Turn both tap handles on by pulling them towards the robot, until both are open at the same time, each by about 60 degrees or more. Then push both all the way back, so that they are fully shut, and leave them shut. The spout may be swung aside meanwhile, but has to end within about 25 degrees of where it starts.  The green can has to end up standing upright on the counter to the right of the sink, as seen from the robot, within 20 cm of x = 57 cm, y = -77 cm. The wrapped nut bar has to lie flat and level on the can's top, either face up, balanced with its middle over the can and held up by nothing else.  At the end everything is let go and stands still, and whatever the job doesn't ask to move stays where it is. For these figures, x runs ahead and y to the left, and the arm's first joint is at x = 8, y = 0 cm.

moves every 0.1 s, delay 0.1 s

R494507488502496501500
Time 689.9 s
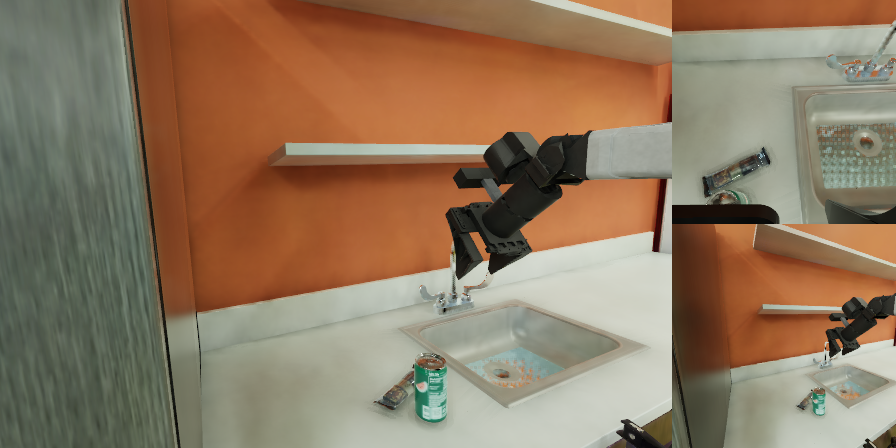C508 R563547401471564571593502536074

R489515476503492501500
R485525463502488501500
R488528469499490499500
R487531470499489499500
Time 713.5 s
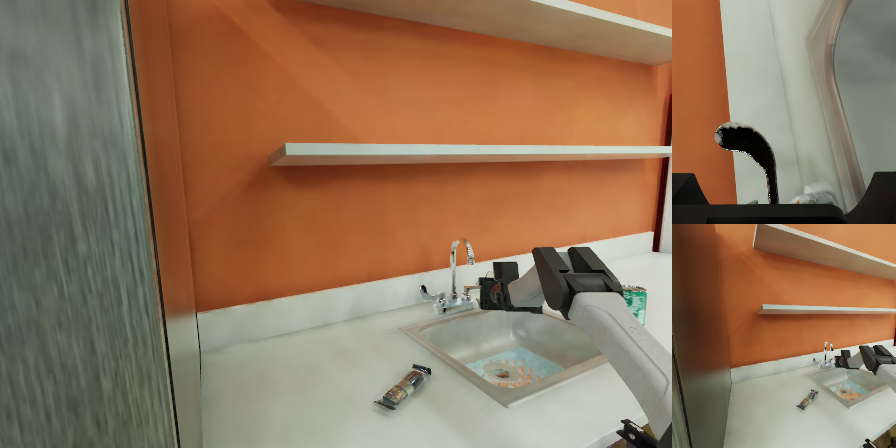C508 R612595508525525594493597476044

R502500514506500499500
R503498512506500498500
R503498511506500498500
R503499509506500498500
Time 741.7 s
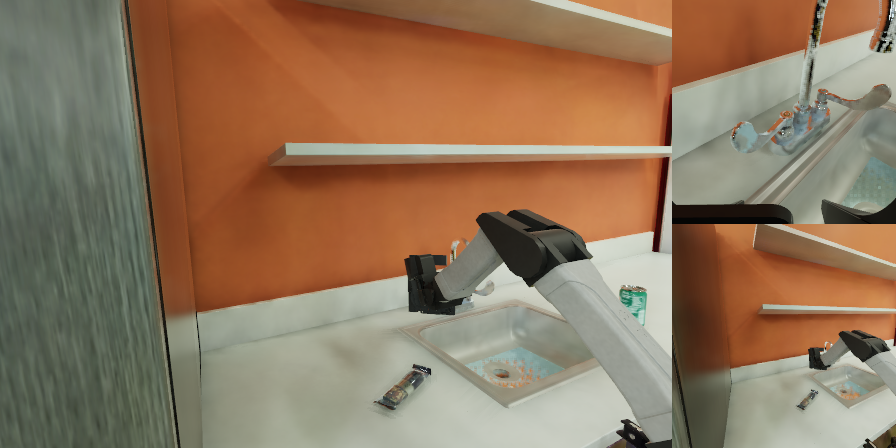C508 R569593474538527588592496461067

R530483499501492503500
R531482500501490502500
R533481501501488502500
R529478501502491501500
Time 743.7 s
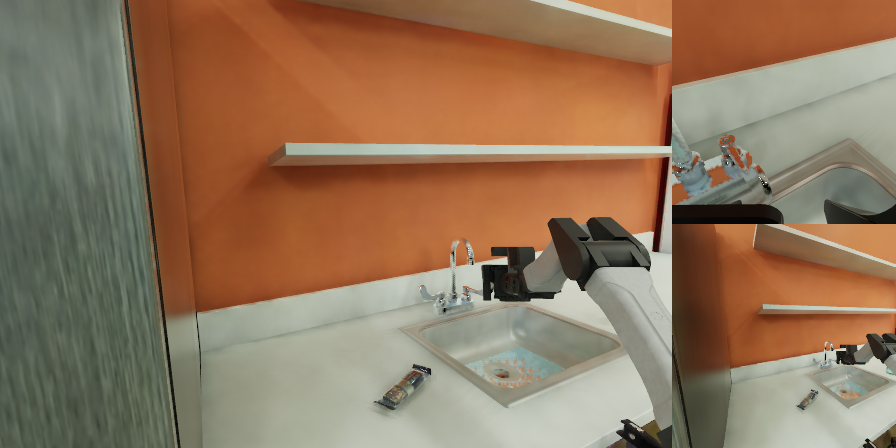C508 R620593493509526596600503490072

R529495524508497497500
R525496525508498497500
R520496523508498497500
R515495520508499497500
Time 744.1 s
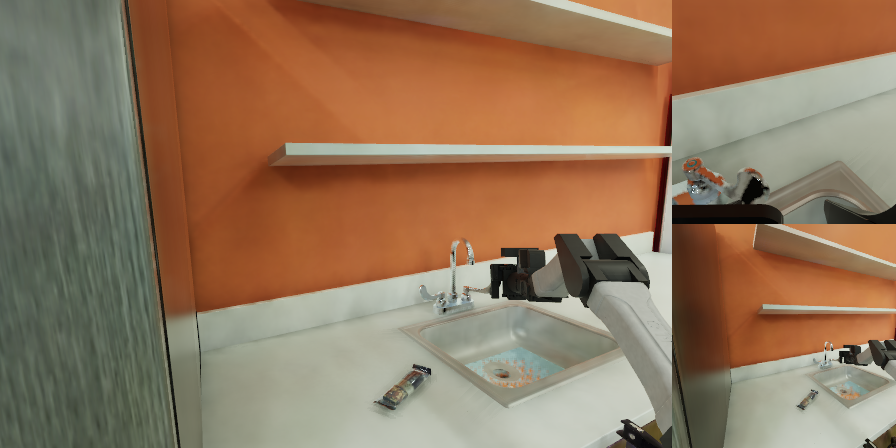C508 R628594501506518598600503494072

R510496518508499498500
R507496516508499498500
R505497514507499498500
R504497510505500499500
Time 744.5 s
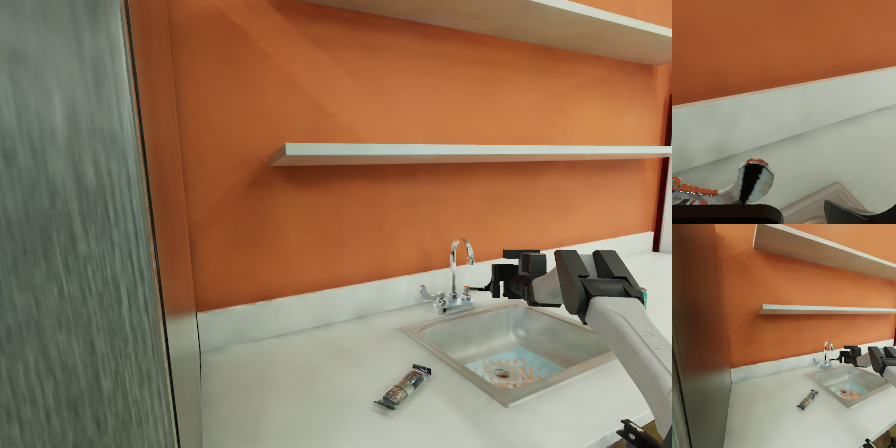C508 R631594507504510599600502495072

R503496509505500499500
R503495509505500499500
R503495509505500499500
R503496509505500500500
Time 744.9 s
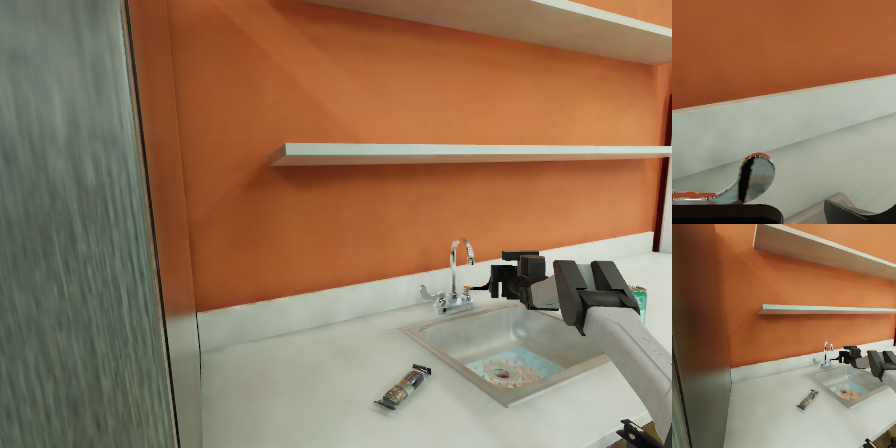C508 R631594510504506600600501496072

R502496509505500500500
R502496506503500500500
R502496503
R502496502
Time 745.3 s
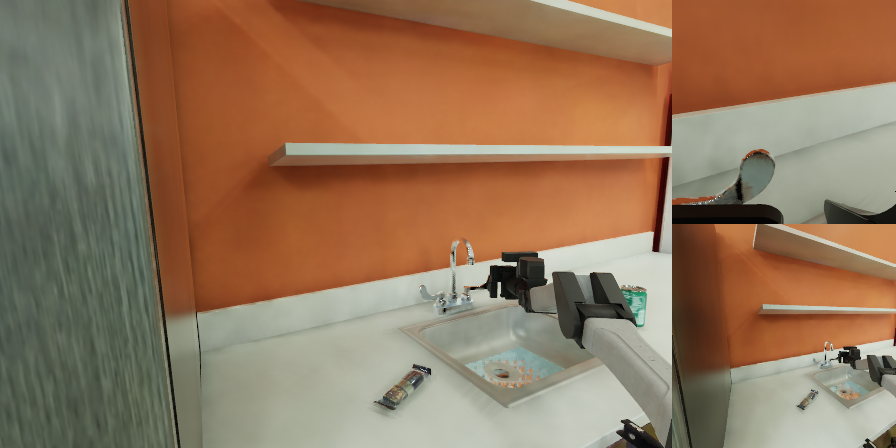C508 R631594512503502600600501497072

R502496501
R502496501
R502496501
R502496501
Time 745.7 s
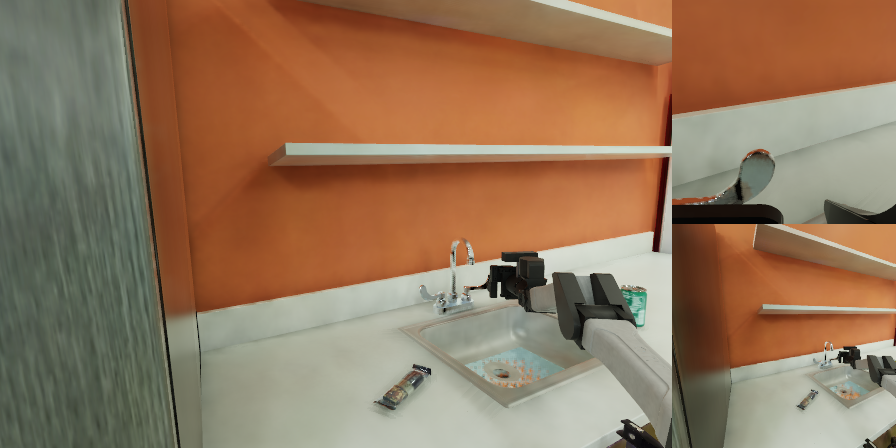C508 R631594512503502600600501497072

R502496500
R502496500
R502497500
R502497500
R501496500
R501497500
R501497500
R501497500
R501497500
R501497500
R501497500
R501498500
R497497502
R493498503502500500500
R491498504
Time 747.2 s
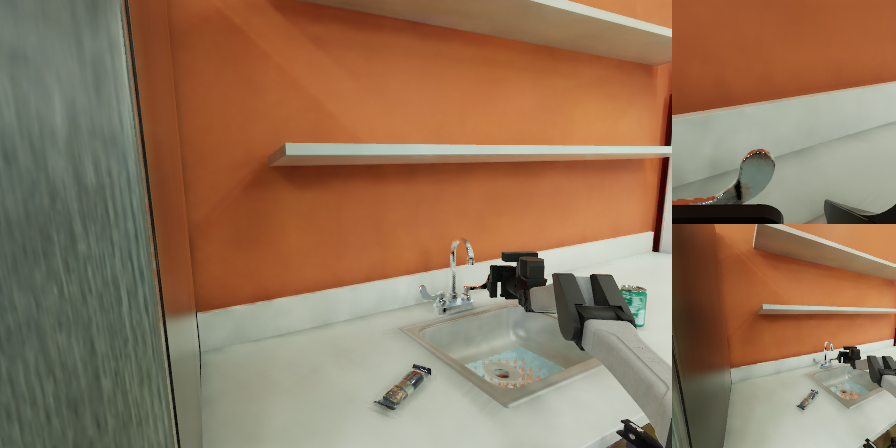C508 R631594512503502600600501497072

R489500505
R489504504
R485507504
R482509505500500500500
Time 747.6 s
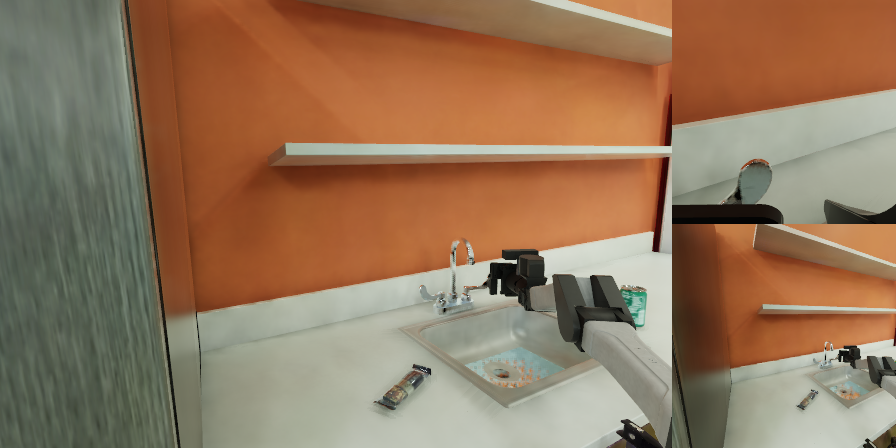C508 R632591513504499600600501496072

R481509505
R481509504
R482509504
R482509503
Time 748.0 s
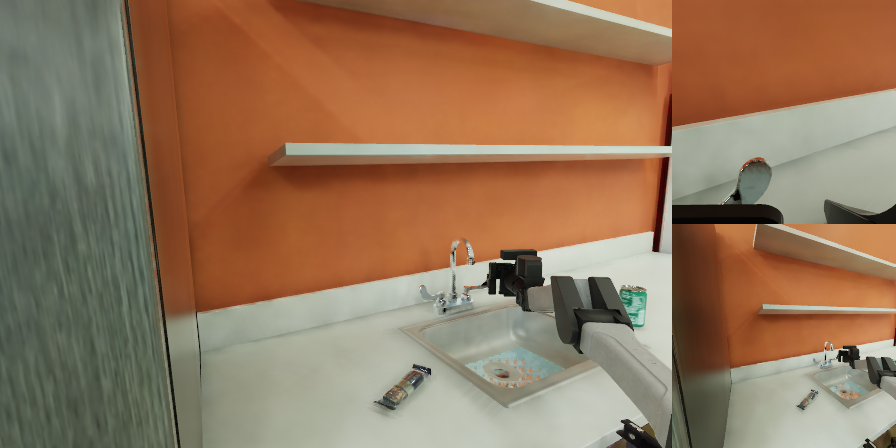C508 R632591513507498600600501493072

R482509503499497500500
R482509503499497500500
R483509503499497500500
R486508502499497500500
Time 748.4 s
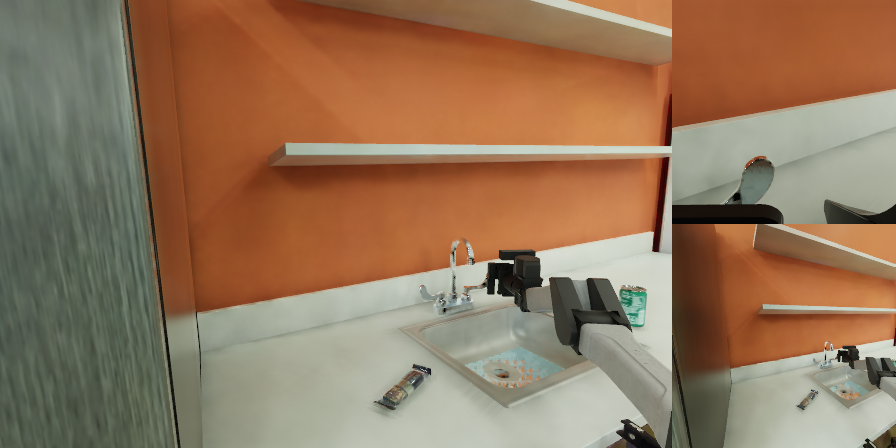C508 R630591514507498600600501493072

R488508501
R488508501
R489508501
R489508501
R488508501
R488508501
R489508501
R488508501
R489508501
R488508501
R487507487493499501500
R487506472488500501500
R488498464485501501500
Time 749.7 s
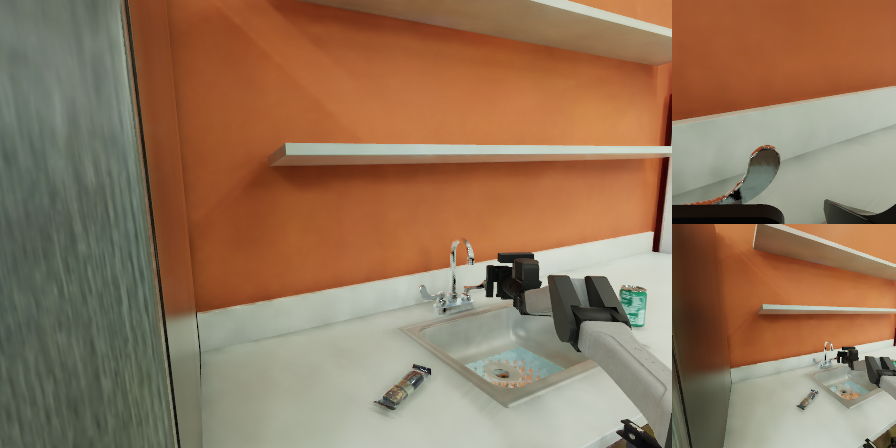C508 R628597511505503600600502494071

R499470467492502499500
R509452474498504498500
R513454484501504497500
R514466485499504497500
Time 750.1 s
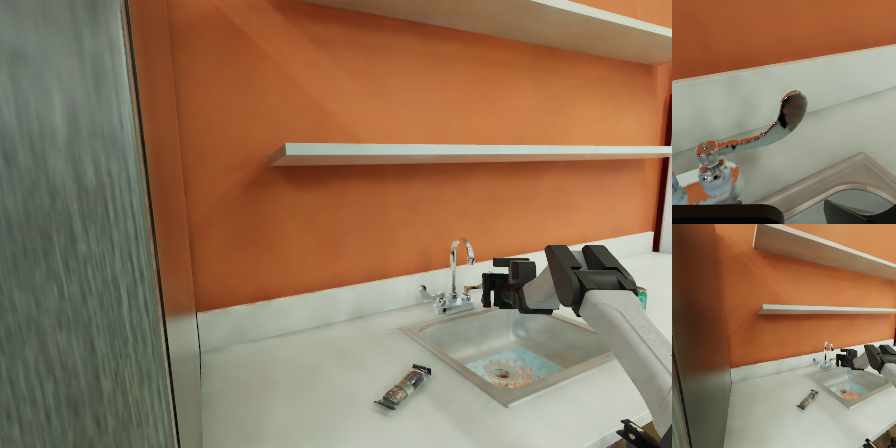C508 R622599502504517598600504496071

R513480482497504498500
R512487480495504498500
R512485482496504498500
R512480484497503498500
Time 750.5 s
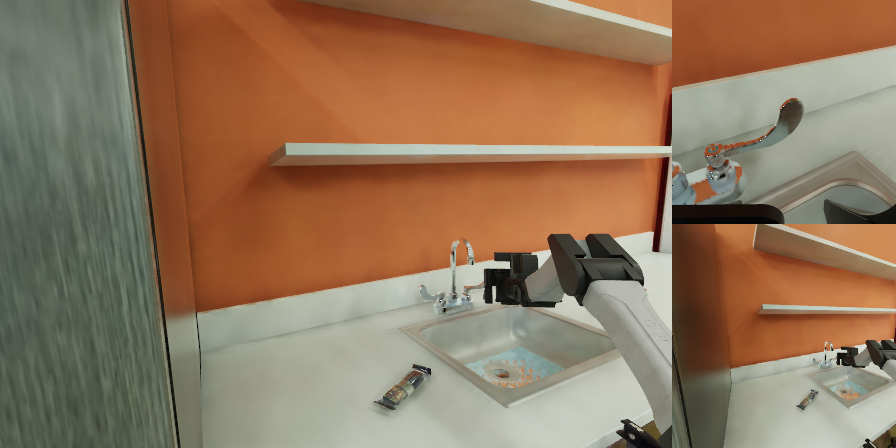C508 R622597498505521598600504494071

R512475485499503497500
R512474485499503497500
R512476485499503497500
R512478488499503497500
